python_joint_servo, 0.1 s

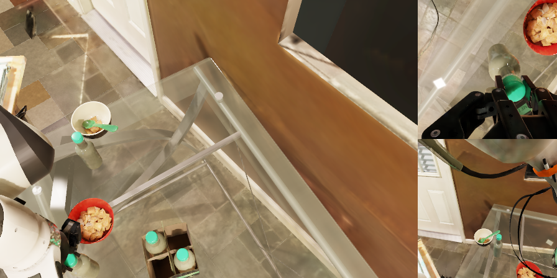R joints -43 17 -2 -109 2 127 -22, 431 -438 193, -2 1 -100, 41 91 1, 26. Camera 708 -571 971, 3 45 -89, 100 -6 0
arm.servo_j([-0.759, 0.300, -0.042, -1.911, 0.030, 2.216, -0.377])
arm.gripper.move(0.026)

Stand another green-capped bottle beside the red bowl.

arm.servo_j([-0.755, 0.284, -0.044, -1.969, 0.032, 2.277, -0.345])
arm.gripper.move(0.000)
